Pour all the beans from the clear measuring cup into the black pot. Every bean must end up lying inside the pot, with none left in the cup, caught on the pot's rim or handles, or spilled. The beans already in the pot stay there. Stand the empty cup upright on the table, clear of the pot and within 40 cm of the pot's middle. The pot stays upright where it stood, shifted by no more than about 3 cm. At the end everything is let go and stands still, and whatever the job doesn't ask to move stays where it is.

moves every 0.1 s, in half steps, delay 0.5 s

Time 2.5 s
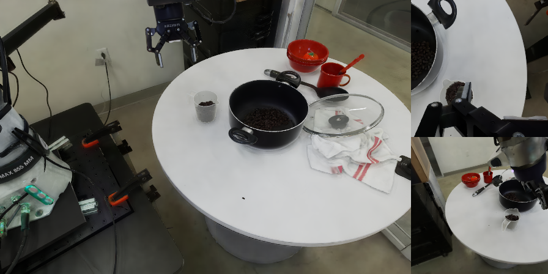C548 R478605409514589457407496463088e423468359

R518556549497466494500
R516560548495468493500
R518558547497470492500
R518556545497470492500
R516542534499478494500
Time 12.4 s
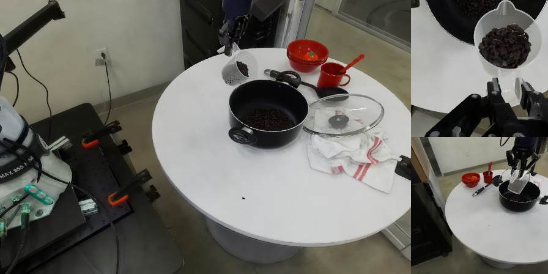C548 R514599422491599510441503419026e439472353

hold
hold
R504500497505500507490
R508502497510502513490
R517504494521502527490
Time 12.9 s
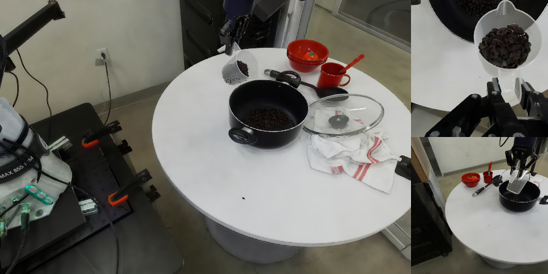C548 R514599422490599510442503419026e440473353

R527508491528502536490
R533510492531502540490
R537514493533500543490
R537514497533500543490
R534514500534500545490
R534512500534502545490
R534510500534502545490
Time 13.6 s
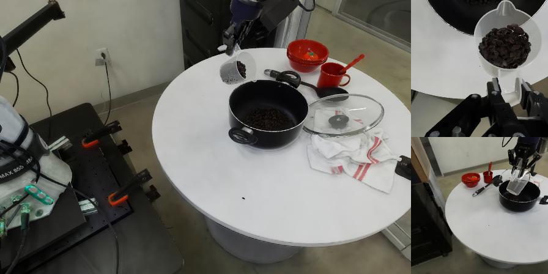C548 R515599420474594522440503420026e446476351

R533510498533502543490
R531510498531500542490
R529510498529500540490
R529510498529500540490
R527510497527502538490
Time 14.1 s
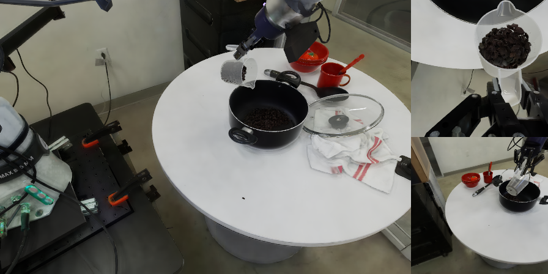C548 R520599418450576542438503421026e460486346

R527510495525502538490
R520512499517500526490
R518512498515500524490
R514510500515500526490
R510508501511500524490
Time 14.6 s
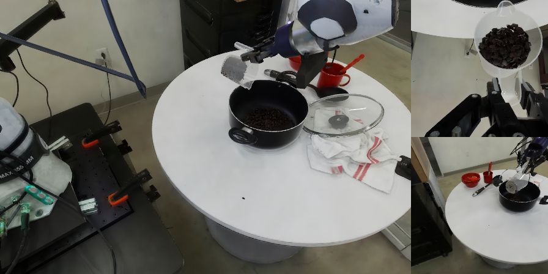C548 R524598416434552555437503422026e472501341

R512512498511500526490
R515514496510500530490
R512514498509500527490
R510518501503500521490
R503520504496500514490
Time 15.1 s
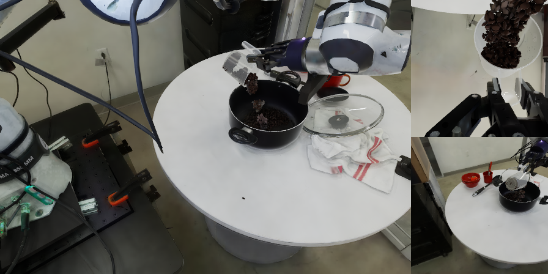C548 R527597414428533561437505423026e479516337

R499518508493500509490
R497514510491500507490
R495512507491498507490
R493514505491498507490
R493516505493498505490
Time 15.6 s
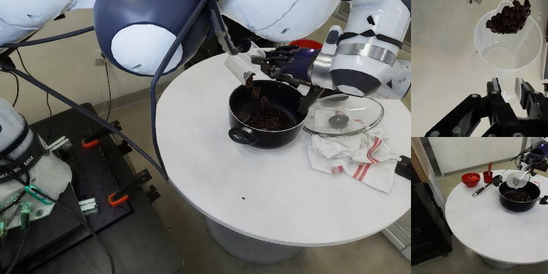C548 R530597412425519564436505424026e482527335

R494514503
R496510499
R498504498
R501502494
R501500494
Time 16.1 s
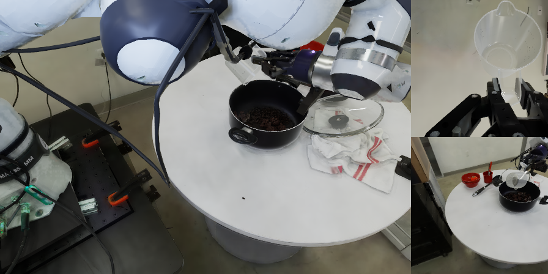C548 R530598414425518564435501424026e483530335

R499502494
R497502496
R496502497
hold
hold
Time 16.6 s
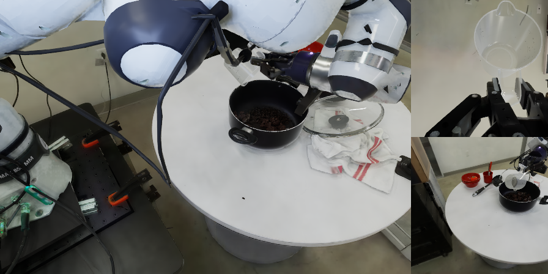C548 R530599414425518563436500424026e483531336

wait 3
R488494502493500491490
R477488507486500484490
R456486514478502471490
R437484520469502462490
R421488520463500457490
R407492514460500454490
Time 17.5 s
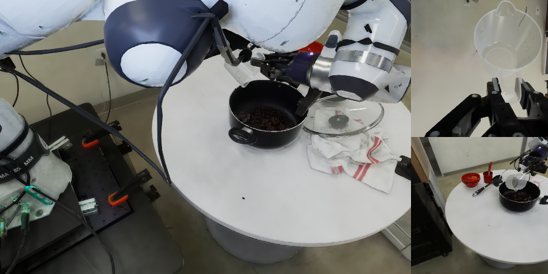C548 R529599414424519563436499423026e482528337

R402500509460502454490
R399508505460502452490
R399514501462502455490
R401518499462502455490
R407522500460504454490
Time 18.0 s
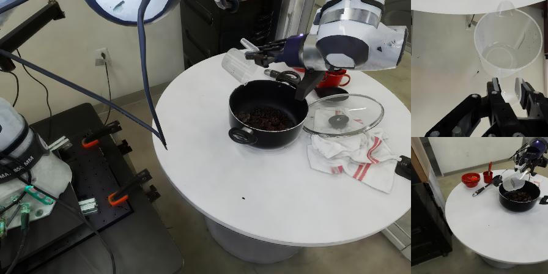C548 R524597420430543557436499423026e475509340

R411524500460506454490
R415526501460506454490
R419526501460506454490
R423530500460506454490
R429532501462506455490
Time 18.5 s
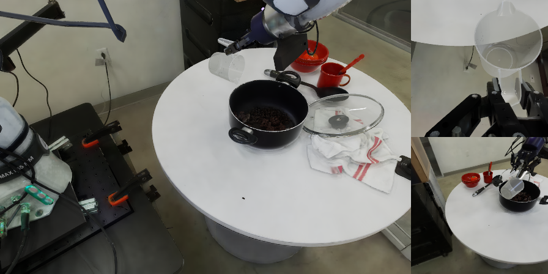C548 R510599424446572543436499423026e458485347

R433536503464506455490
R437538504464506455490
R441542506466506455490
R444544509468506455490
R450548510468506455490
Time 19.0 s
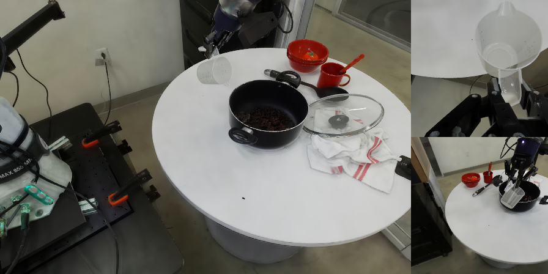C548 R497605428470593522436497423026e442474353

R452552512470506456490
R458558515470506456490
R461568519471506458490
R465576520471506460490
R471578518467506459490
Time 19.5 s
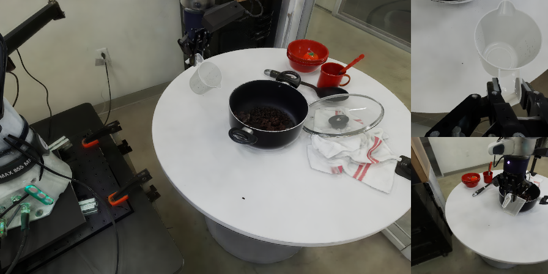C548 R487613429498600497435496424026e433472360

R481588522467506459490
R485594524469504460490
R491582525478504469490
R495580522486502480490
R502572518493502489490
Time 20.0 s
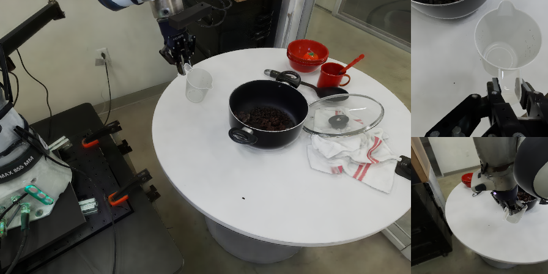C548 R479623429525594475433498426026e427477372

R504564515497502494490
R502556512
R496550512
R492544513
R490542513
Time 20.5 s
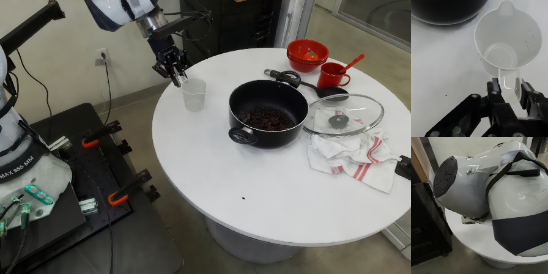C548 R476635431540583462432499426026e424487386

R488540515502502498490
R488540513
R488540513
R488536513
R488530513
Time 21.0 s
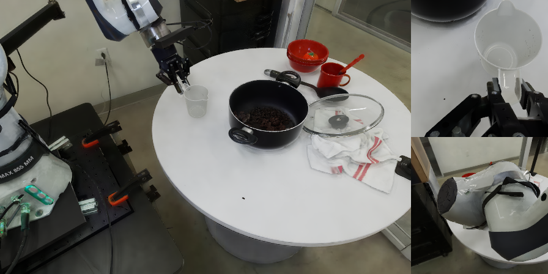C548 R478641431541582460432499427026e425492391

R488526513
R488522513
R489520511
R489518511
R491514507
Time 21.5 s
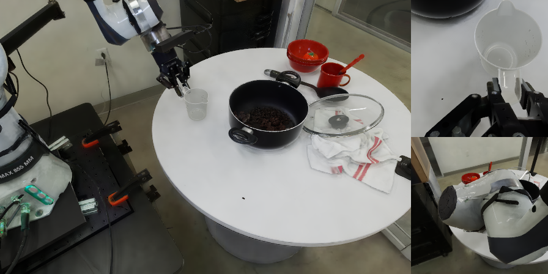C548 R477644431541581459431498427026e426495393

R495508505
R497502504
R498502502
hold
hold
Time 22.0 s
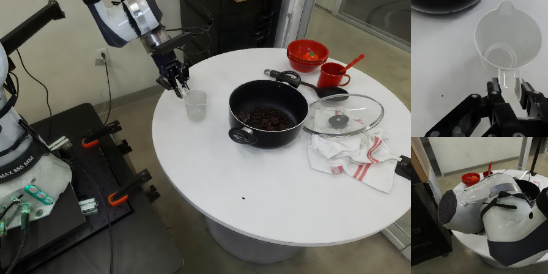C548 R476647432542582460431500427026e426496394

hold
hold
hold
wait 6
R498500498498500500540
R500500498498500500540
